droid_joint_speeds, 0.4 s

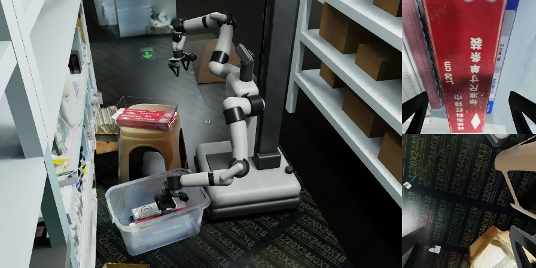R joints -27 132 -28 -105 4 -77 -55, 272 -447 538, -13 12 -98, 66 75 1, 89. L joints -5 42 -12 -98 -85 -60 -55, 471 267 155, 16 3 -99, -24 97 -1, 84. Torso joints 69. Base. Camera 545 1633 1542, -15 -81 -56, -98 18 0

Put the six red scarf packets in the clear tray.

[0.00, 0.00, 0.00, 0.00, 0.00, 0.00, 0.00, 0.01, -0.03, -0.05, -0.02, 0.09, -0.10, 0.00, 0.05, 0.06, 0.000, 0.000, 0.000, 0.000]
